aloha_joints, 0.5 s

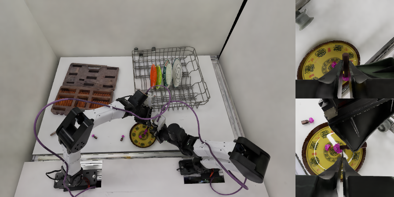R joints 50 60 7 29 0 0, 189 -83 70, 60 70 -40, 76 -65 -1, 2. L joints -50 112 76 -26 19 -25, 232 -71 72, 6 -56 -82, -51 -73 46, 11. Camera -166 -9 984, 52 -7 -85, -10 -99 2
[-0.864, 1.946, 1.335, -0.448, 0.330, -0.430, 0.13, 0.872, 1.040, 0.118, 0.508, 0.006, 0.007, 0.03]

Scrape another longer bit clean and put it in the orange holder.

[-0.864, 1.946, 1.335, -0.448, 0.330, -0.431, 0.00, 0.868, 1.083, 0.096, 0.566, -0.003, -0.003, 0.00]
